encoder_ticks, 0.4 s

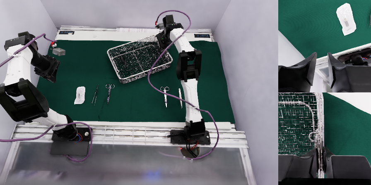R joints 11 150 139 -54 -7 -12, 564 -181 33, 40 20 -89, 42 -91 -1, 9. L joints 22 86 79 -75 8 45, 240 406 163, 17 -8 -98, -40 -92 1, 28. Camera -185 -47 869, 45 1 -89, 3 -100 0
2177,3751,3632,1439,1968,1912,9,2303,3023,2942,1191,2138,2561,28

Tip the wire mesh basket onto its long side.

2176,3718,3673,1252,2030,2000,0,2303,3023,2942,1191,2138,2561,28
